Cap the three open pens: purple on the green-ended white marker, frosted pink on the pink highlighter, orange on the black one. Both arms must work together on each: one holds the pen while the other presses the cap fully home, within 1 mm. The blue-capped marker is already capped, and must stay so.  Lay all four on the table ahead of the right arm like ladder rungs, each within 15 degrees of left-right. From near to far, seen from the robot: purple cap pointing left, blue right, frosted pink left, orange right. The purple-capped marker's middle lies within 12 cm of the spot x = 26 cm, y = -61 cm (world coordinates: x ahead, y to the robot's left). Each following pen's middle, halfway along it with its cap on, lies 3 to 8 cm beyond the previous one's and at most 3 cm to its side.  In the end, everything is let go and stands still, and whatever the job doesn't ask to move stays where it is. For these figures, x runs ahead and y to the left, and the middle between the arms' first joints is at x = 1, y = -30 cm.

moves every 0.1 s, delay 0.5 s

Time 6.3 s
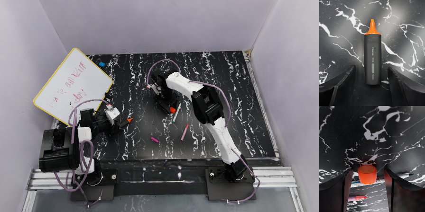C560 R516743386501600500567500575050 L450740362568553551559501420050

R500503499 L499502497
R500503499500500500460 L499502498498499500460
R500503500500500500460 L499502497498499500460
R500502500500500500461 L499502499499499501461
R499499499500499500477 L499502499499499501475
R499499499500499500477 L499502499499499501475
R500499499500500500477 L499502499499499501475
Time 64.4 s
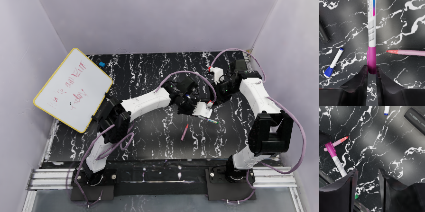C560 R563708378452584526576525560034 L541717365560580498463526411012

R515511538506507493500 L516515493494487506490
R515516538506507493500 L516517492494486506490
R516521543507508492500 L520518492493484506490
R513516534506507493500 L520527490493484506490
R509507523505506495500 L517532489493485506490
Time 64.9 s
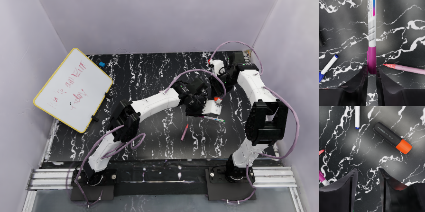C560 R568711393464587534581511557034 L549721364557582498476514404012

R505497515505504498500 L513533490495486506490
R503493511505503499500 L512528493496488505490
R502495509504503499500 L510521497499492503490
R502496507503503499500 L507515499501495501490
R501496506503502500500 L504513500502497501490
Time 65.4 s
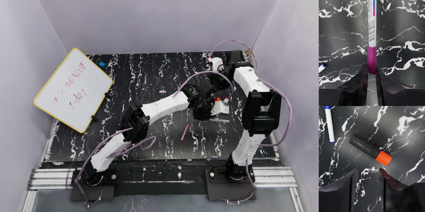C560 R572718403472588538584503554034 L556728361553585499491504400012

R500497504 L504513501503498500490
R500497502 L504514500503499500490
R500498501 L503516500504500500490
L504514501504500500490
L505511501504500500490
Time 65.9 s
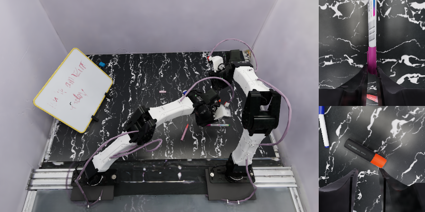C560 R573717405474587541586501552034 L558736360550587498501498400012

L506506502504500499490
L505505501504500499490
L504505500504500500490
L503506500503500501490
L503503500503500500490
